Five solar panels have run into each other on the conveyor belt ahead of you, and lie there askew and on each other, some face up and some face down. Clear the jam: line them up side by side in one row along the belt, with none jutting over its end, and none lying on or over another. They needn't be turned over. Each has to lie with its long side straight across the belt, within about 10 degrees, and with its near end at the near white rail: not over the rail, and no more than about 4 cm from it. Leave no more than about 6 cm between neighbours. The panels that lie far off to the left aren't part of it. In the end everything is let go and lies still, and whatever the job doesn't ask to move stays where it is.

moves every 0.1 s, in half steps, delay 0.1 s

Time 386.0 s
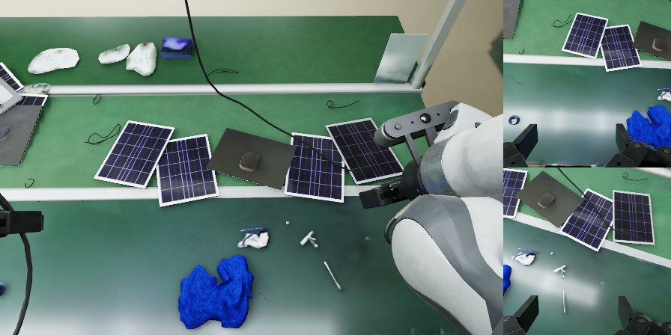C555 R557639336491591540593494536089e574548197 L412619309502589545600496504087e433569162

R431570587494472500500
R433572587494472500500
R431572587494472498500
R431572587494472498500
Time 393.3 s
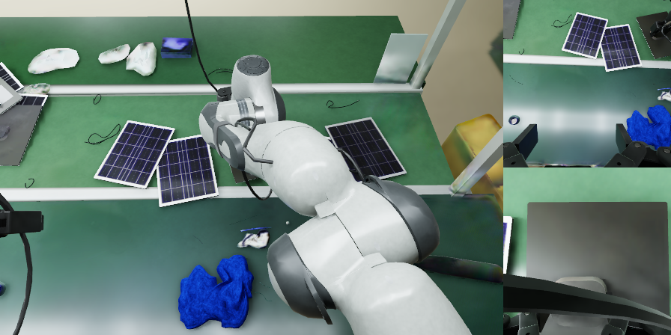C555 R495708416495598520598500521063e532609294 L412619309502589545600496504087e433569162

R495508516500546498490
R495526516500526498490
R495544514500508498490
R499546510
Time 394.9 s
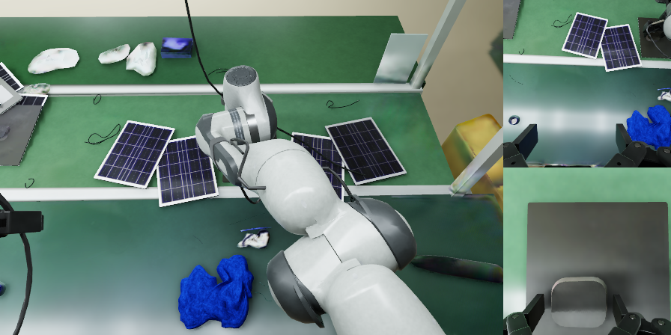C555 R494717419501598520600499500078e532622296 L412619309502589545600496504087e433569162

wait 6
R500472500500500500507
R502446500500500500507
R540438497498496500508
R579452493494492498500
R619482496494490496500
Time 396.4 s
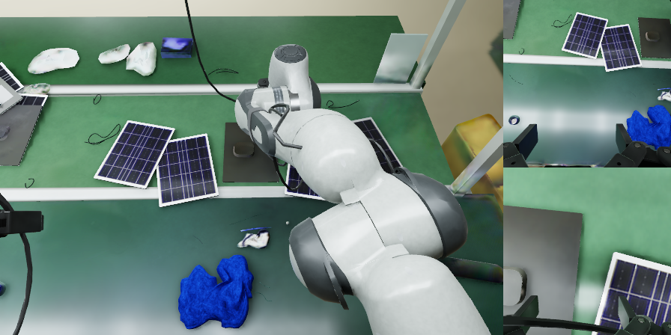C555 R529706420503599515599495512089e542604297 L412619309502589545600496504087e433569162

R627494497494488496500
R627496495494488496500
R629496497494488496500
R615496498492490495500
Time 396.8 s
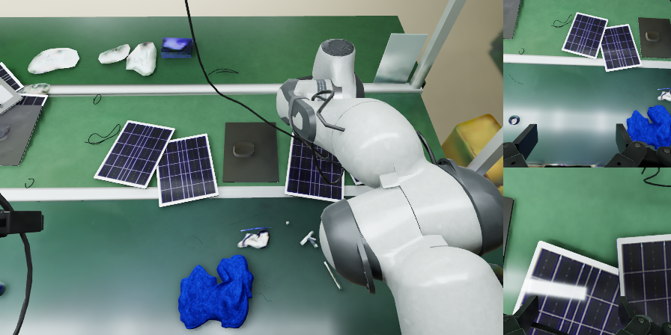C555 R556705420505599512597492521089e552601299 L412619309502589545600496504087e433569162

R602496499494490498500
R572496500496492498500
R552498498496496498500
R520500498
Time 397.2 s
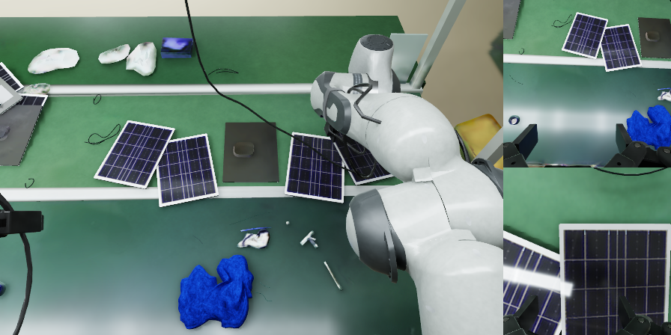C555 R574704420506599509596491527089e559602300 L412619309502589545600496504087e433569162

hold
hold
hold
hold
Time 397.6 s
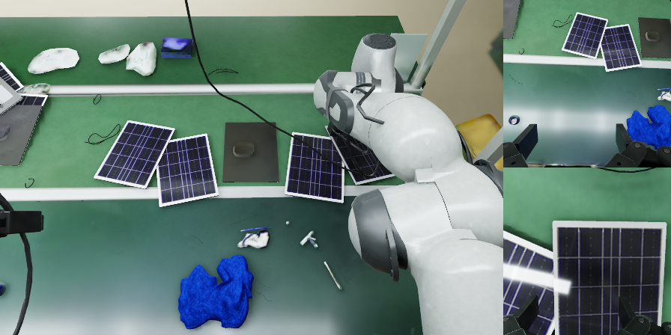C555 R574704420507599509596491527089e560604301 L412619309502589545600496504087e433569162

hold
R502522500
R504546502
R506560504
R503552508
R501528506
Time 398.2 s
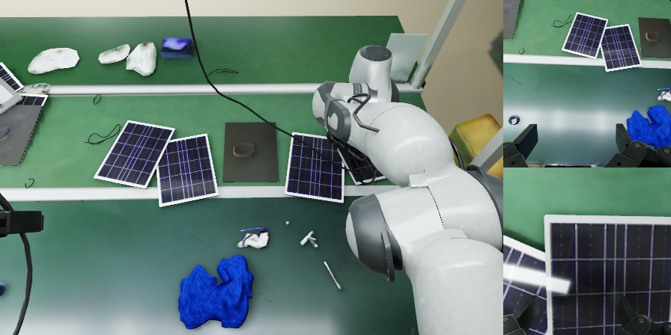C555 R575715420507599508596491527089e561608302 L412619309502589545600496504087e433569162

R500518504
R502510502
R502506502
R506500504500502500500
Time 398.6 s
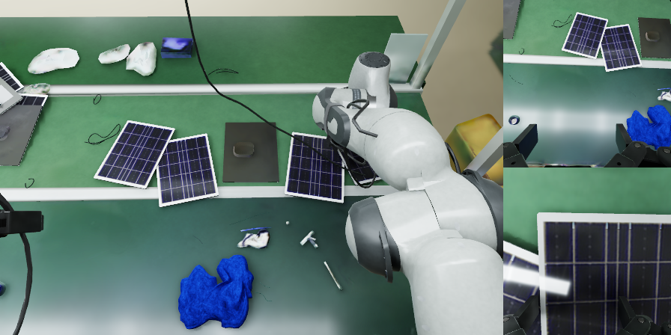C555 R575717420507599508596491527089e562611303 L412619309502589545600496504087e433569162

R509502507500504502500
R513502507500508500500
R513502507500510500500
R513500507500510500500
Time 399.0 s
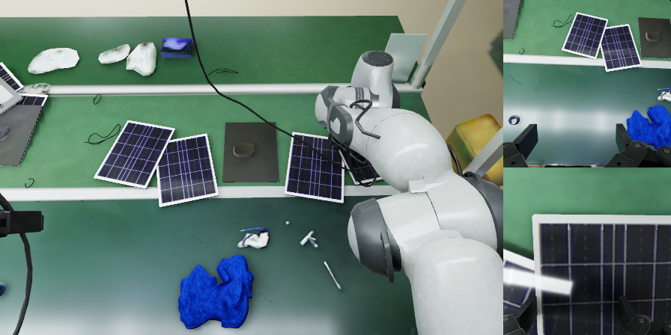C555 R577717421507599508597491522089e563614303 L412619309502589545600496504087e433569162

R515500507500510500500
R517502507500510500500
R515502507500508500500
R513502507500508500500
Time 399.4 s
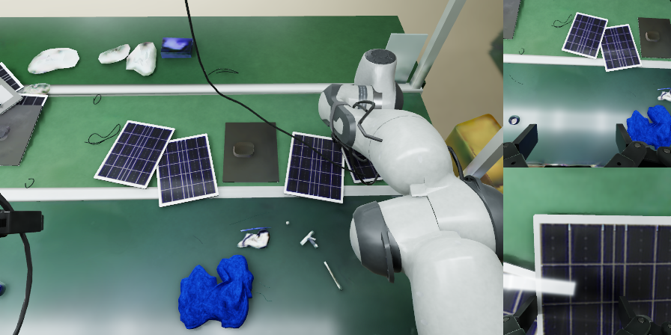C555 R580717423508599507598491515089e565617304 L412619309502589545600496504087e433569162

R516500505500510500500
R518500505500510500500
R516500505500510500500
R516502505500510500500
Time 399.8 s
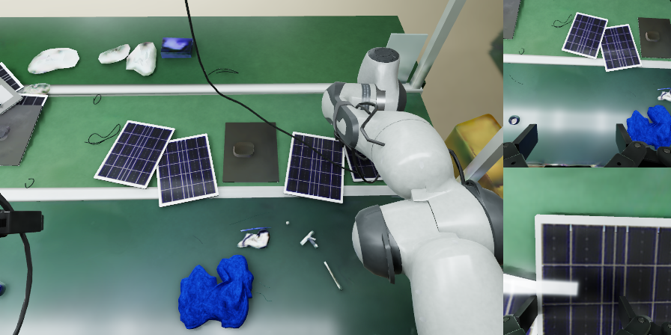C555 R583717424508599507599491508089e567620304 L412619309502589545600496504087e433569162

R516502503500510500500
R516500505500510500500
R518500505500510500500
R512500503
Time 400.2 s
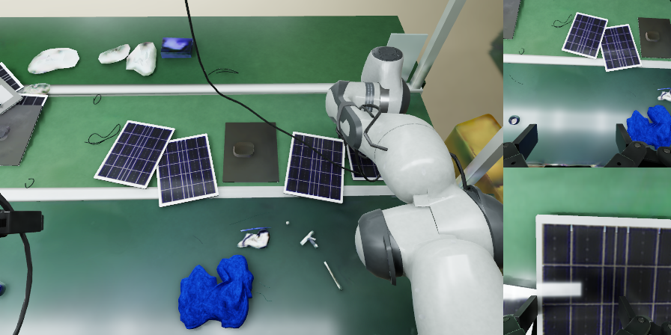C555 R586717425509599506600491500089e568624304 L412619309502589545600496504087e433569162

R506502500
hold
hold
hold
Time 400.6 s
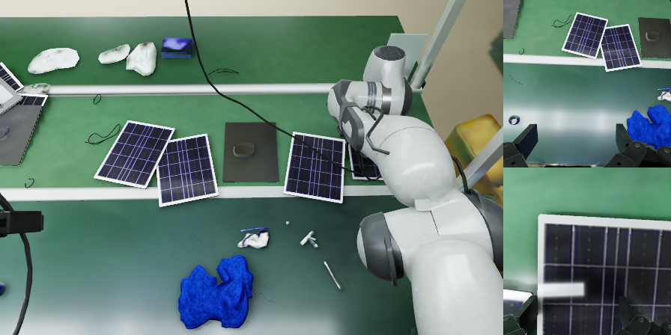C555 R586717425509599506600491500089e569626304 L412619309502589545600496504087e433569162

hold
hold
hold
hold
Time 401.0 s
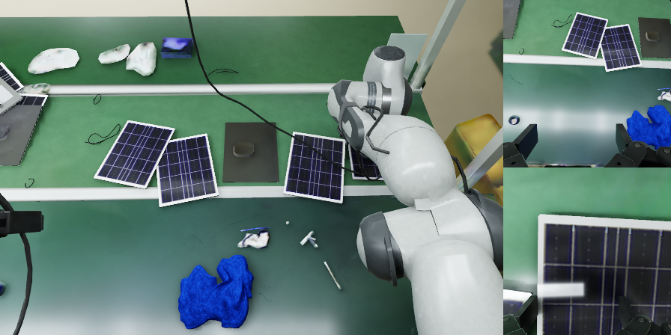C555 R586717425509599506600491500089e569625304 L412619309502589545600496504087e433569162

R494494500
R488486501
R484462497
R487446493
R477454468500502502500
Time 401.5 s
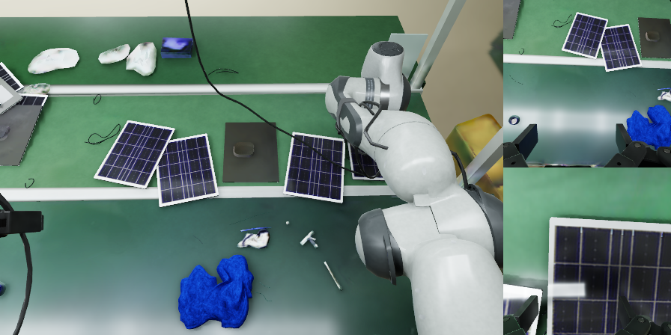C555 R584710424509599506600491500089e566618303 L412619309502589545600496504087e433569162

R473480462
R457494436500506502500
R443494415500508502500
R429492390500510504500
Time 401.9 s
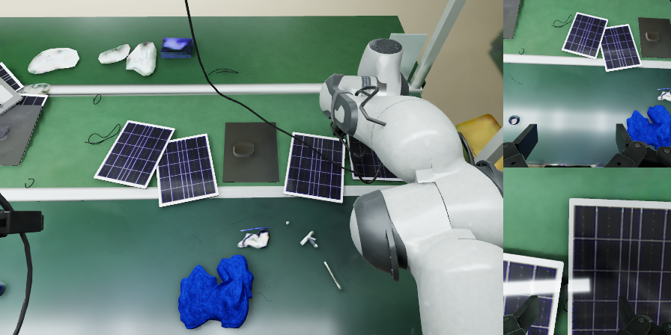C555 R575707413507600505600493496089e559598298 L412619309502589545600496504087e433569162

R423498385502510504500
R431504390502508504500
R433502392502508504500
R429498392500510504500
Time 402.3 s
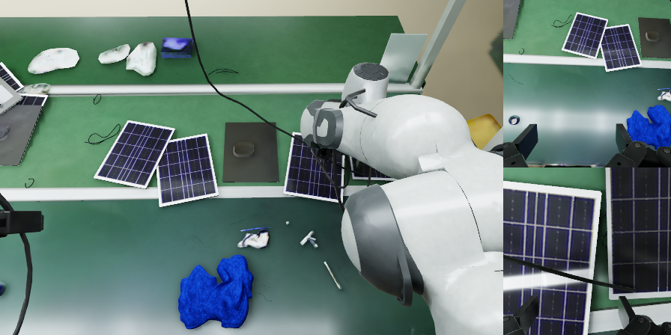C555 R560707390504600505599497489089e551578287 L412619309502589545600496504087e433569162

R432498402500508504500
R441498415502508504500
R461498439502506504500
R470498453
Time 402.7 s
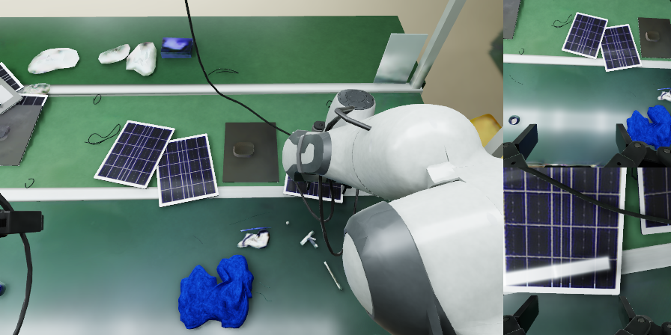C555 R548706372501600505599499483089e548568278 L412619309502589545600496504087e433569162

R483500483
R492500497
R500500504
R500500504
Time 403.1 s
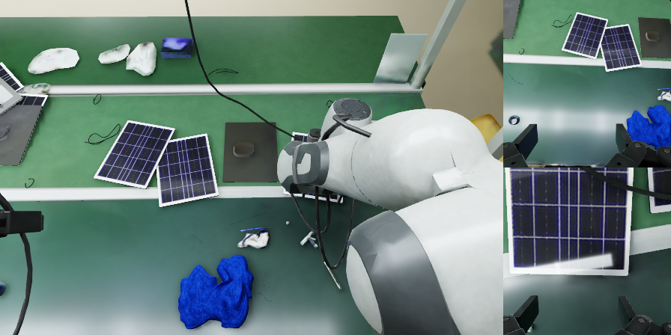C555 R546706369501600505599500483089e547566275 L412619309502589545600496504087e433569162

R498500504
R498500504
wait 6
R500524500500502500500
R498548500
R498560502
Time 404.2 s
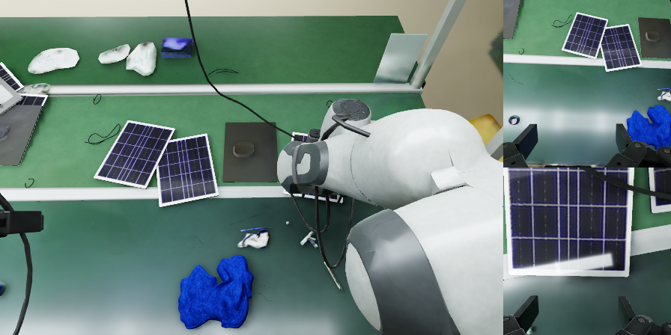C555 R546710369501600504598499482089e547567277 L412619309502589545600496504087e433569162

R498552504502502500500
R500528506
R500518504
R500510506
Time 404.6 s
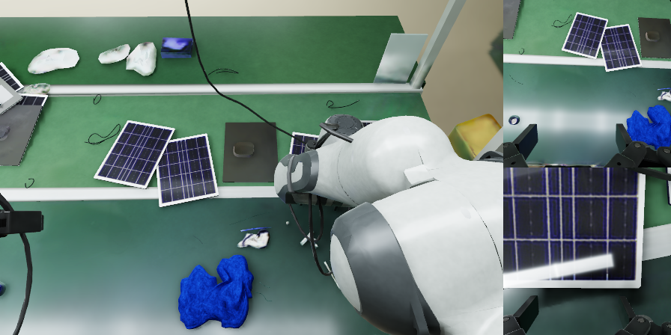C555 R546718369502600505598499481089e546572281 L412619309502589545600496504087e433569162

R500504506
R503500512
R505500516500498502500
R506502523500494502500
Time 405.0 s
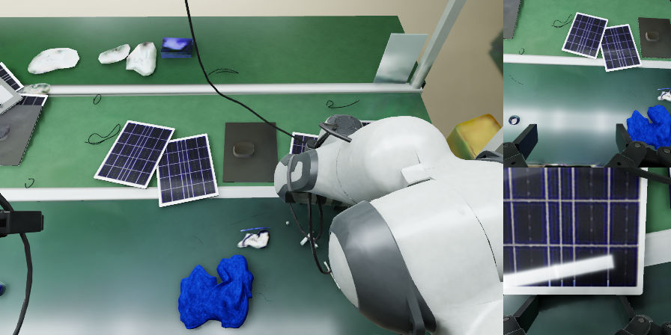C555 R546719371501600505598500482089e546574283 L412619309502589545600496504087e433569162

R510500527500492500500
R510500529500490500500
R509502531500490500500
R500500500500500500500
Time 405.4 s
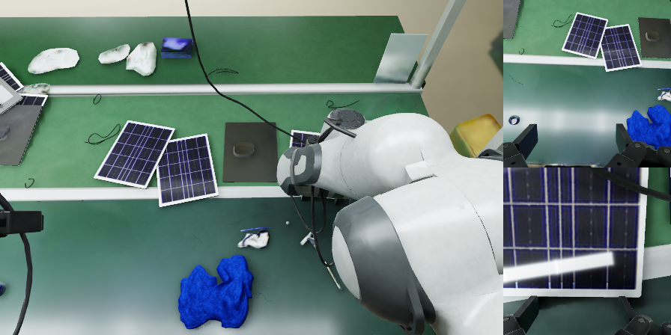C555 R547719374501600504599500488089e547575284 L412619309502589545600496504087e433569162

R500500500500500500500
R495500484
hold
R504498502
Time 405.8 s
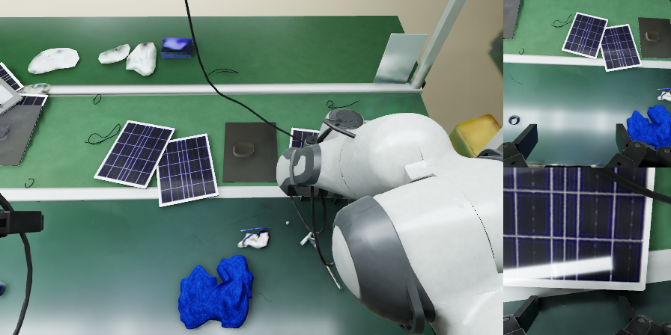C555 R547719374501600504599500488089e547575284 L412619309502589545600496504087e433569162

hold
hold
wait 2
R502498502496504500500
R503496506494508501500
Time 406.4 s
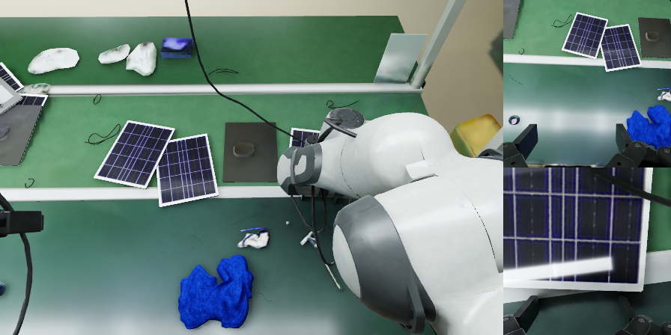C555 R548719374501600504599499487089e547575284 L412619309502589545600496504087e433569162

R503496514496504502500
R503500514
R501504510
R501502510500498500500
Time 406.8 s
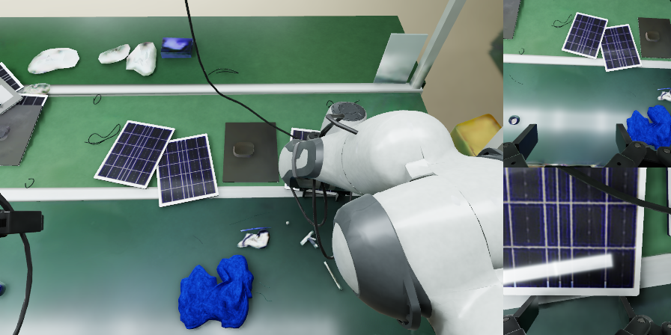C555 R548718376501600502599500485089e548576285 L412619309502589545600496504087e433569162

R503498514500496500500
R505500514500496500500
R505502516500494500500
R505502516500494502500
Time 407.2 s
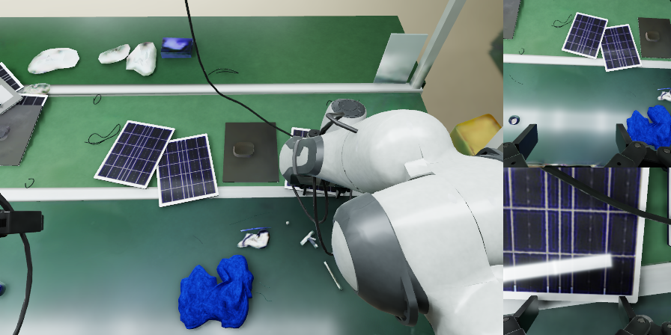C555 R549718378501600502599499489089e548577286 L412619309502589545600496504087e433569162

R506500521500494502500
R508500521500492500500
R506502523500492500500
R502502520500492500500
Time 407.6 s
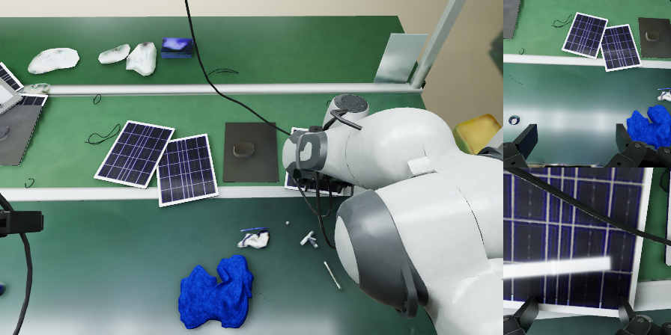C555 R550718382501600502600499494089e549579288 L412619309502589545600496504087e433569162

R503500514
R505500514
R503502512500496500500
R503502516500494500500
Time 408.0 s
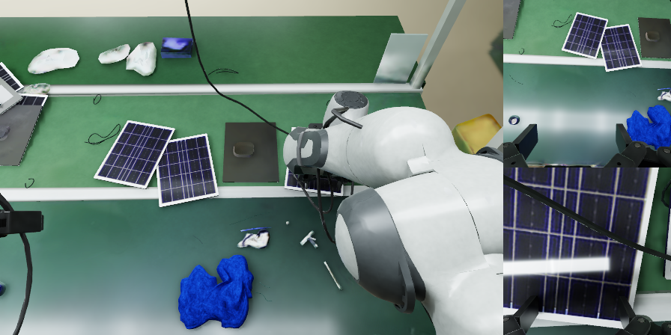C555 R551718385501600502600499497089e550581289 L412619309502589545600496504087e433569162

R503502516500494502500
R503502516500494502500
R503500510
R500500504
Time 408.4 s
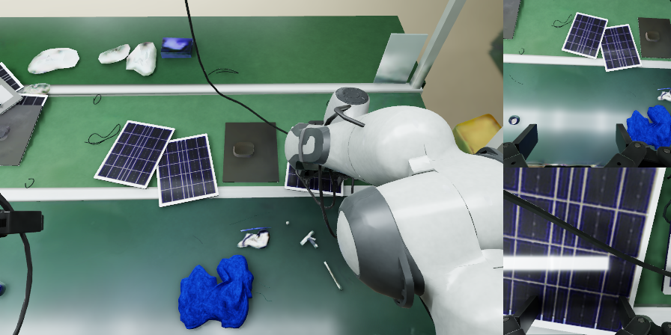C555 R552718387500600502600500501089e551582290 L412619309502589545600496504087e433569162

R498500502
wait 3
R498490500
R496480498500502500500
R479482482500508500500
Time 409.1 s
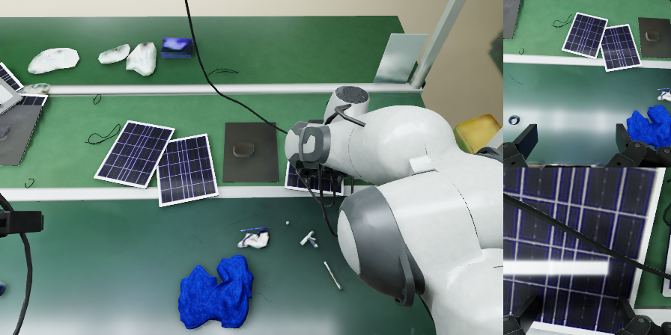C555 R551717388500600502600500500089e550582290 L412619309502589545600496504087e433569162

R463492465500514498500
R452502454502516498500
R452502456504516498500
R465500463502514500500
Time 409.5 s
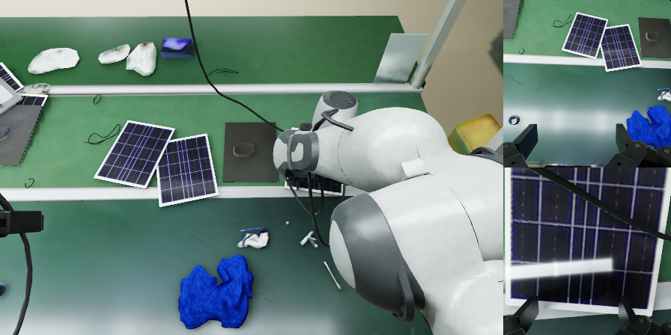C555 R542716380500600503599500489089e547578286 L412619309502589545600496504087e433569162

R472502472502512500500
R487502487502506500500
R499500494
R504496498
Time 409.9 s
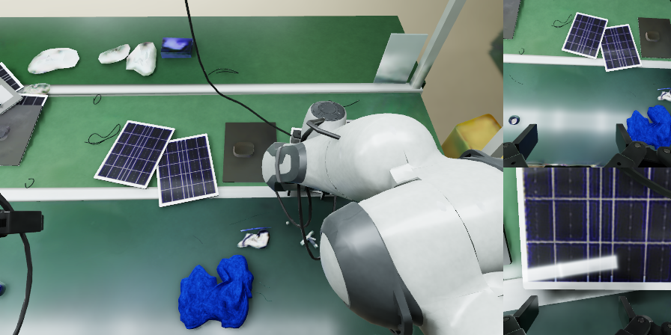C555 R538717377501600504599500485089e544576284 L412619309502589545600496504087e433569162

R502498498
R500498498
hold
hold
hold
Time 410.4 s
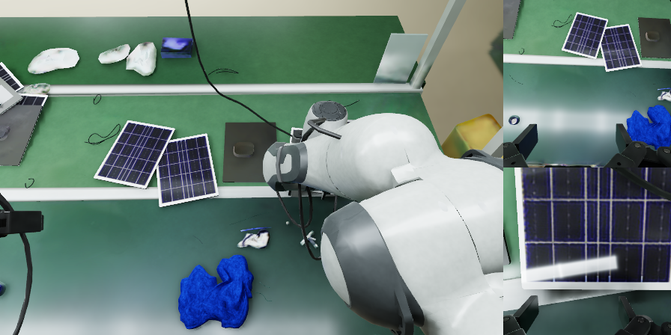C555 R538716377501600504599500485089e544576284 L412619309502589545600496504087e433569162

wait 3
R500508502498500500500
R500516502496500500500
R500516506
R500510506
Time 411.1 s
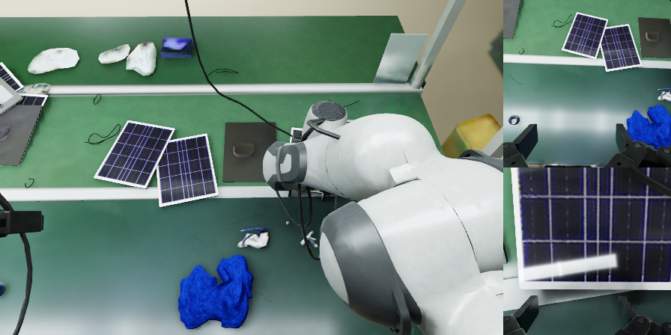C555 R539719377501600502599499485089e544577285 L412619309502589545600496504087e433569162

R499500508
R501500508500498502500
R503500512500496502500
R505504514500494500500
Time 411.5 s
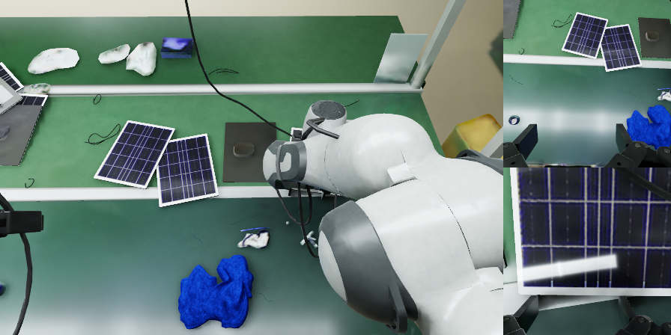C555 R539718378500600502599500486089e544578286 L412619309502589545600496504087e433569162

R504504518500492500500
R504502520500492500500
R508502521500494500500
R508504519500494500500
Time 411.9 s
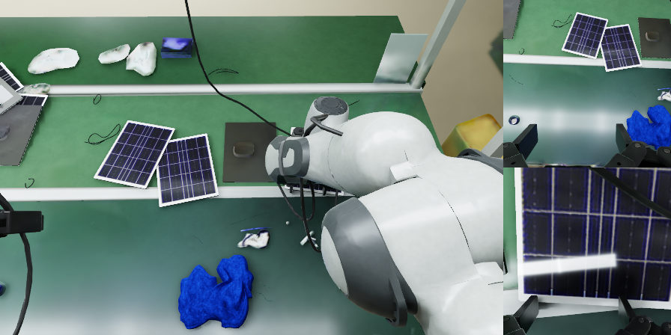C555 R540718381500600502600500491089e546579287 L412619309502589545600496504087e433569162

R505504516500492500500
R504504518500492500500
R503502514
R503504512500496500500
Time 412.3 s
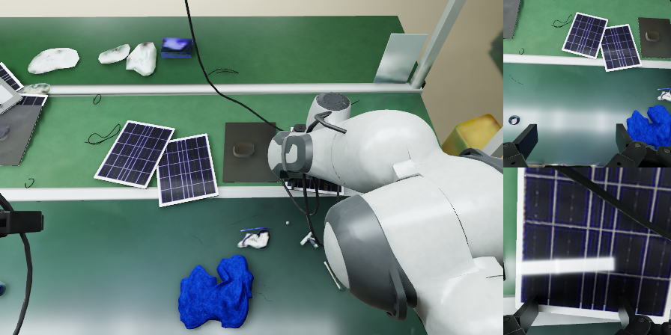C555 R541718384500600502600500496089e547581288 L412619309502589545600496504087e433569162

R503502512
R503504512500496500500
R505504512498494500500
R503504514500494500500
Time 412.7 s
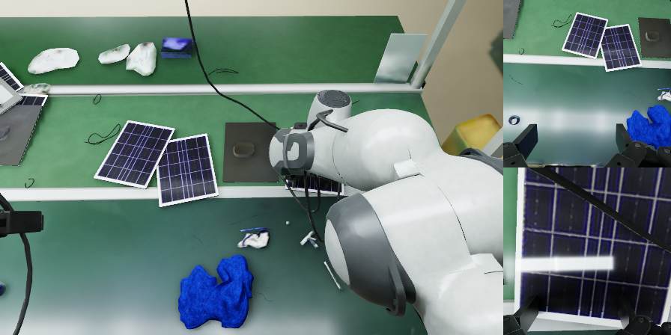C555 R542718385500600502600500499089e547582289 L412619309502589545600496504087e433569162

R503504514
R501504506
R500504502
R500504504
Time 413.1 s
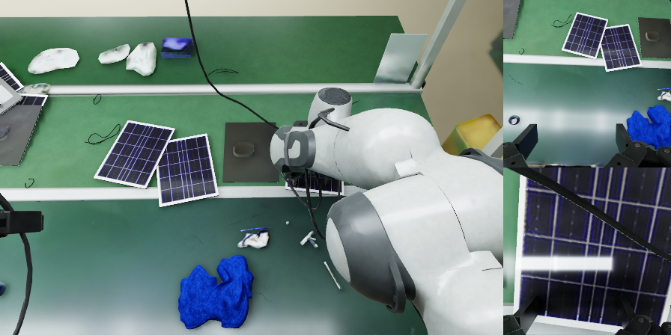C555 R542718387500600502600500501089e548583290 L412619309502589545600496504087e433569162

R500504504
R500504504
R500504504
R500504504
R500504504
R500504504
R500504504
R500504502
R500504504
R500504504
R500488504
R502474504
